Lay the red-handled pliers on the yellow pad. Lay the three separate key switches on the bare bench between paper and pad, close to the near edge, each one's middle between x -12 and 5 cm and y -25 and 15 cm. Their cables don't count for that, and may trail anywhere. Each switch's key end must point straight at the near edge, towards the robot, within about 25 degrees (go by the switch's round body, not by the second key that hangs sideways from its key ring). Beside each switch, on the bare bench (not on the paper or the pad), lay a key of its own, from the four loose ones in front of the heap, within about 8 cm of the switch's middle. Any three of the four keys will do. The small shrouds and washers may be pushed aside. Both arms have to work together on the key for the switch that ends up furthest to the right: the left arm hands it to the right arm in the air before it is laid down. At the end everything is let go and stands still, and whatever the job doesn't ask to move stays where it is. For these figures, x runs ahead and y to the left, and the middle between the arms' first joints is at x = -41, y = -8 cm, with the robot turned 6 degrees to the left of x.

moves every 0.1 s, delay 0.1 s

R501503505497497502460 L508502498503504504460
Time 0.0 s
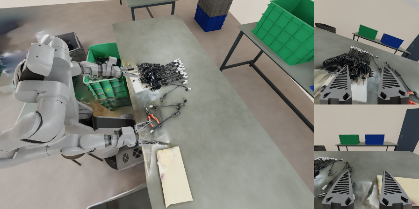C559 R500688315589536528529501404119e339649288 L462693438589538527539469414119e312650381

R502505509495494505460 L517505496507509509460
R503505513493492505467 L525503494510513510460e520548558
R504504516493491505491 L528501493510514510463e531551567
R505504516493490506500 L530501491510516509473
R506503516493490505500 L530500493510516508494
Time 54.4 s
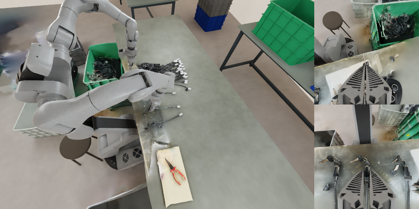C559 R489732377473596496482499598019e487601320 L445721470483598499498500600001e408578472

R501504497
R502503497
R502502497
R502502497
R501502497
R501502497
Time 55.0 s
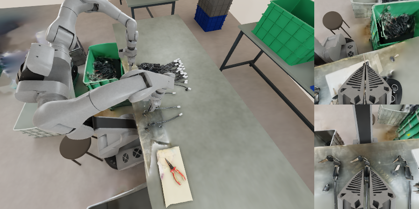C559 R489732377473596496482499598019e487602320 L445721470483598499498500600001e408578472

R500501498
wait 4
R501500499500500500520
R501500499500500500520
R501500500500500500517
hold
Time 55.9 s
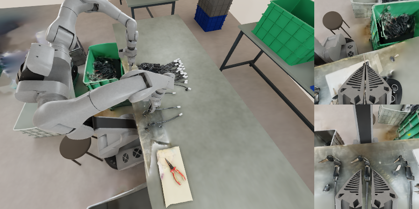C559 R489733376473596495482500598035e487602320 L445721470483598499497500600000e408578472

hold
hold
hold
R500485499500499500500 L507496488499494500499
R500470499501498500500 L514493476498489500499
R500473502 L514494485500492499499
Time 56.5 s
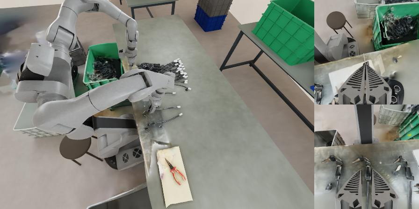C559 R490730375473596495481500598037e487600319 L446720466482598496491502600000e409578471

R500480504505496499500 L513494485500492499499
R499482503507492498500 L517492475499489499499e505499497
R499482503507492498500 L517493478499490499499e503501499
R499485503507491498500 L514495476498489500499
R500488502509489497500e500485481 L516494472498487501499
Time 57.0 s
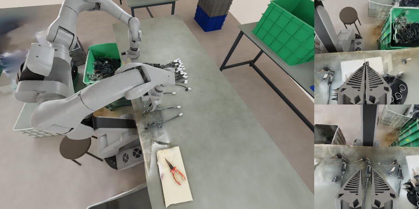C559 R490721374477597499470493595037e486590314 L453716455484598490473505596000e413576469

R499490502508491497500e500488481 L515495478499489501499
R500490502508492496500 L515497478499490501499e504504500
R501489503509490496500 L516498473499488501500e504507502
R500489504508491497500 L512500475498489501499
R500489504508491496500 L513500475498489501500
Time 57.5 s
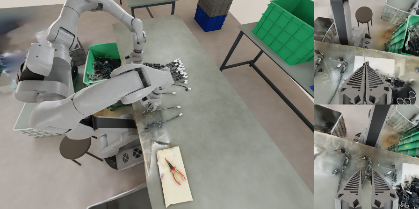C559 R490718372482598508452484586037e486583306 L462714441486598483453508588000e417575466

R501488503509489495500 L517499471498487502500
R501489504508491495500 L515500475499489502500
R500489504507491495500 L514500476499490502500e509503496
R500488504508489494500 L515499471498488502500e509505497
R500489504507490495500e497497478 L512501475498489502500
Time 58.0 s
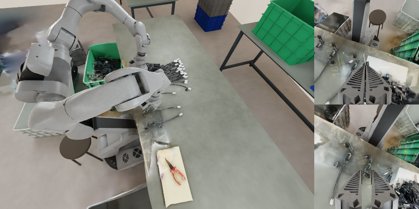C559 R491714371489598517435480574037e484578296 L470712427488596476435510575000e422575464

R500488504507490495500e497498477 L512501475498490503500
R500489502508489494500 L515500471498488503500
R499489504507491495500 L514501476498489503500
R500489503507491495500 L513500475498490503500
R501489501507490494500 L516500472498488503500
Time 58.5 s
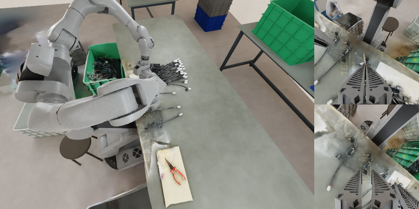C559 R492710370494596526421480557037e482577286 L477712413489594469421510560000e427576460

R500490501506492495500 L515500475498489503500
R501490501506491494500 L514500474498490504500e510508495
R501490500507489492500 L516500471497488504500e511510495
R499490501506491494500 L511503476498489504500
R499489503506491494500 L513502476498490504500
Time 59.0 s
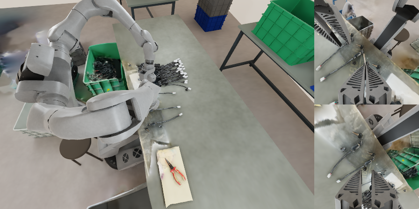C559 R492707369500594534409486540037e479575276 L485711399490592462409508542000e433579456

R501489502506491493500 L515500473498489504500
R500490503505492494500 L513501476498490504500
R500493503504495496500 L507501487499495503500
R500494503503496497500e496503489 L506501490499496502500
R499493503503496496500 L507500487499495502500e504507499
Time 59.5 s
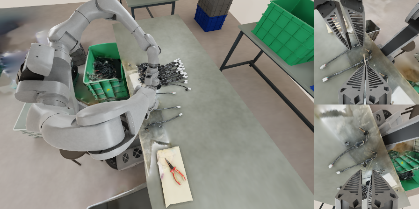C559 R493704368505591541404493527037e475575268 L491710388491590457404504528000e438580452

R499493503503496496500 L507501487499495502500
R500494503503496497500 L503503491499495503500
R500495503502497498500 L503501493499496502500
R499496503502498499500 L503500494
R500496502501498498500 L503500495500498501500
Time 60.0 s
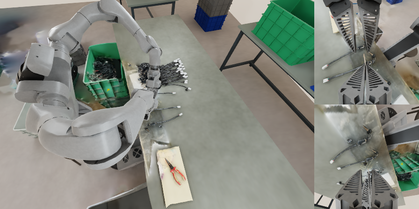C559 R494702368507589544402497520037e474576264 L494710383492589454402502520000e439583451

R499496502501498498500 L503500494
R500496503502498498500 L503500494500498501500
R500497503502498499500 L503500494499497501500
R500497502 L502500496
R500497502
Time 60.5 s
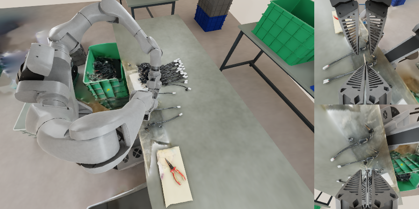C559 R494701368508589546402500517037e473576263 L495710380492588454401500517000e440583450

R500498502
R500498502
R500498502
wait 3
R500506503500500499495
R501510505500500499495
R500512505
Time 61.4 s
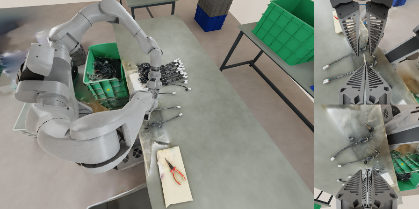C559 R494702369508588546402500517033e473577263 L495710380493588453401500516000e441583450

R502510505
R502508504
R501506503
R502505503
R502505504
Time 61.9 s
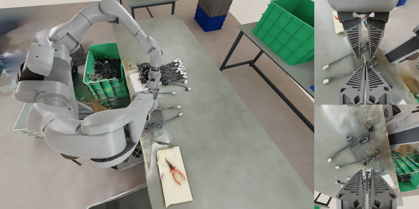C559 R494707371508588546402500517032e476579266 L495710380493588453401500516000e441583450

R502505504
R502504503
R502502502
R502500502
R501500502
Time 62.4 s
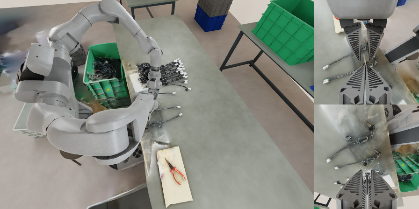C559 R494708371508588546402500517032e477580267 L495710380493588453401500516000e441583450

R501500502
hold
hold
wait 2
R501500500500500500469
R500500500500500500469
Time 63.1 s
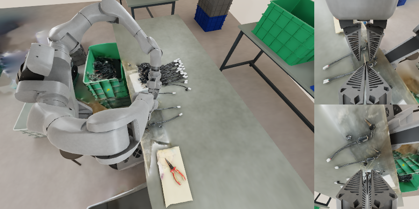C559 R495708372508588546401500517021e477580267 L495710380493588453401500516000e441583450

R499500500500499501490
hold
hold
hold
hold
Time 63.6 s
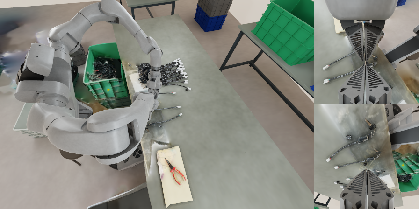C559 R494708372507588546401500517004e477580267 L495710380493588453401500516000e441583450

hold
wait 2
L500500500500500500532
L500500500500500500532
L500500500500500500520
hold
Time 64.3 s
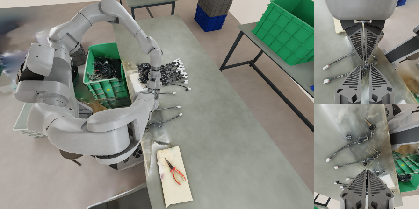C559 R494708372507588546401499516003e477581267 L495710380493588453401500516029e440583450

hold
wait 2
R500501490501497500498 L500499514502502499500
R499503480501493500498 L500497528503504497500
R499505473502491501498 L499499535506507494500
R501506472503489501498 L496503534508509492500
